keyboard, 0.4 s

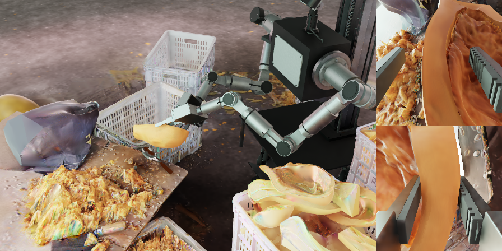R -45 1165 1623, -49 57 -66, 51 80 31, 25. L -107 1078 1574, -85 50 14, 46 59 67, 52. Camera 1583, 0 56 83, 100 0 0

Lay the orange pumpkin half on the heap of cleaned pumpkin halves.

R> x25 L> a2 r2 x52
